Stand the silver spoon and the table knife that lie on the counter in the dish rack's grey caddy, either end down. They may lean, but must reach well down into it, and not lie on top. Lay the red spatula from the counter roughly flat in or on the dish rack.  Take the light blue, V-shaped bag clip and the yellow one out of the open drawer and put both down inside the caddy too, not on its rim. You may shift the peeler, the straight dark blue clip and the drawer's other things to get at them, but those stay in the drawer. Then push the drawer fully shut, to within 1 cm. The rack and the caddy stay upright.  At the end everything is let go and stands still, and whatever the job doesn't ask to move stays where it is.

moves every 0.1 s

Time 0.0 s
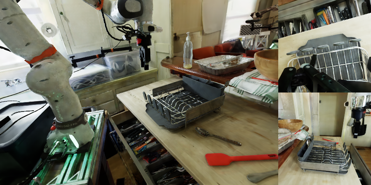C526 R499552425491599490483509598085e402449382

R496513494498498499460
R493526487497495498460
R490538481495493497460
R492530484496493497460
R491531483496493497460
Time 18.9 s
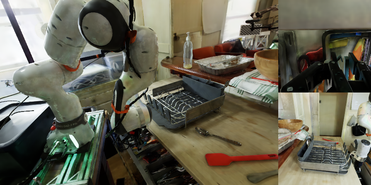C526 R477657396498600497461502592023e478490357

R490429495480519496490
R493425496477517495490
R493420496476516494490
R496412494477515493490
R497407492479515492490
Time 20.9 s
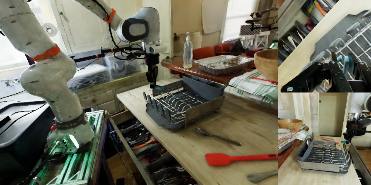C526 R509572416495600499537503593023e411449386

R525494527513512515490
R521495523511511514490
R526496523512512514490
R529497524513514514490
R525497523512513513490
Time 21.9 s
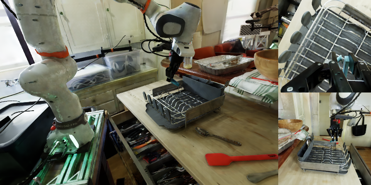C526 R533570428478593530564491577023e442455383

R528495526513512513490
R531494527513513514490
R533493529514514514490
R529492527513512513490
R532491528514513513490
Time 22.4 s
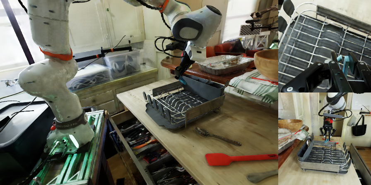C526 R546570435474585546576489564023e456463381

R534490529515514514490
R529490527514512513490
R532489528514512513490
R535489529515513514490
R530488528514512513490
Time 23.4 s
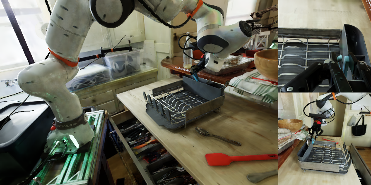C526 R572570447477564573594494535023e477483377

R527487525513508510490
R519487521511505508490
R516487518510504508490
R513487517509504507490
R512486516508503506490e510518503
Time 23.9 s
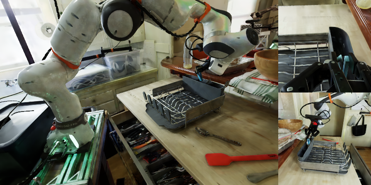C526 R580571451480558579596496528023e482491377

R510486516508503506490
R508486515507502506490
R507488515506502505490
R507489515506502505490
R507489515506502505490
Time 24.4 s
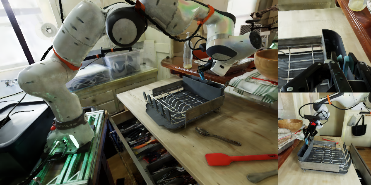C526 R584571453481554582597497524023e484495378

R504488513505501505490
R501488511505501504490
R499487510504500504490
R498486510504500504490
R497486510504500504490
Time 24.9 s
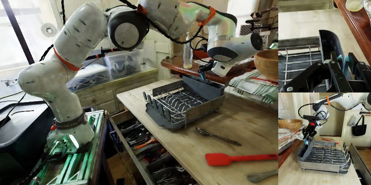C526 R585571454481553583597498524023e485498378

R497486510504500504490
R498489508503500503490
R499493505
R499497502
hold
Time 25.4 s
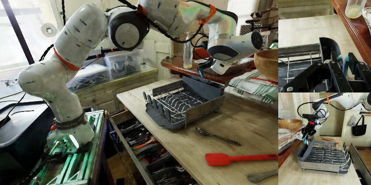C526 R585568456479550584597500524023e485498379

hold
hold
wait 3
R495501511
R489501522
R484503533
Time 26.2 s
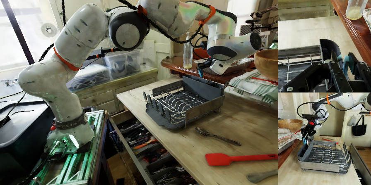C526 R584568459479549584597501524023e485498380

R480505539
R481509537
R481511531
R485517519
R488520510
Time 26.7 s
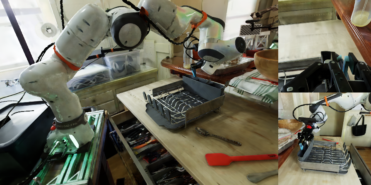C526 R579572471478549584597502525023e485498384

R492517503
R495517500
R496517500499500497490
R497517500500500497490
R498517500500500497490
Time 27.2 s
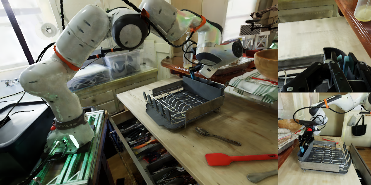C526 R577577472477549584597503524023e485498384

R499514500500500497490
R500513500499500497490
R500512500499500497490
R501512500499500496490
R501513500499500496490
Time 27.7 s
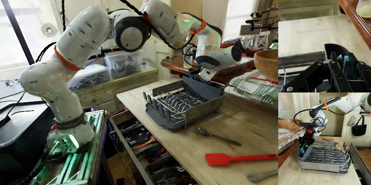C526 R577581472477549584597503525023e486500384

R501511500499500496490
R501508501499500497490
R501506501499501497490
R502505501499501496490
R502504501499500496490
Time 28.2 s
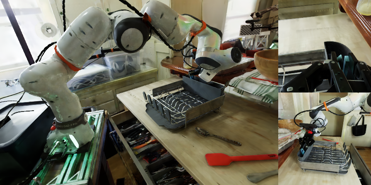C526 R577582472477549584597503524023e486501384

R501504501499500497490
R499504501
R498503501
R498502500
R498501500
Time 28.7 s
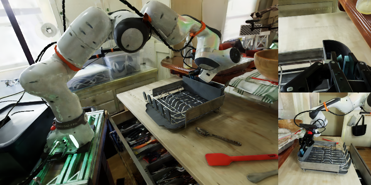C526 R577583472479550584597501524023e486500385

hold
R499499499
R499498499
R499498499
R499498499
R499498499
R499499498
R499499498
R499499498
R499500498
R499500498
hold
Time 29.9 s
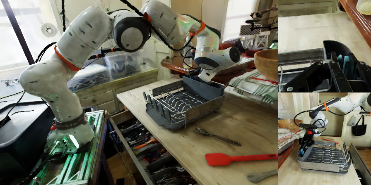C526 R577583472479550584597500525023e486500385

hold
hold
hold
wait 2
R500500501500500500514
R500500500500500500508
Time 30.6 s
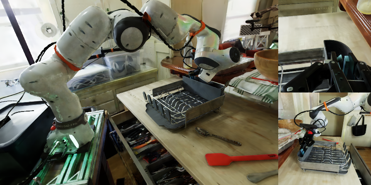C526 R577583472479550584597500525026e486500385

R500500500500500500508
hold
hold
hold
hold
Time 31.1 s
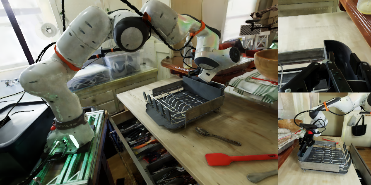C526 R577583472479550584597500525031e486500384

hold
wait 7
R495489497499497498500
R491477494498494497500
R480475486496487493500
R469476480494481491500
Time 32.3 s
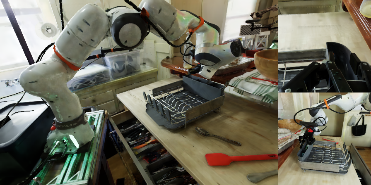C526 R576580471477553582596498528031e485497384

R462482474493477489500
R458487471493476488500
R456492468492475488469
R454494466492475488469
R465496474495482491471
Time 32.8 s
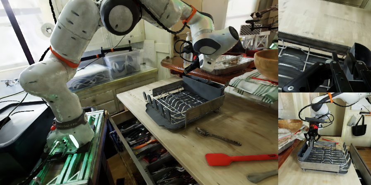C526 R562575461464567566582489556015e479486383

R465496473495482492481
R463498470495481491490
R468499473495483493500
R465498471495482492500
R463497469495481492500
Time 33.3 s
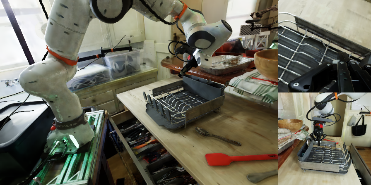C526 R551575452460575552567486572000e473478383

R467497472496483493500
R465497470495483492500
R463497468495481491500
R469498472496484492500
R468498471496483491500
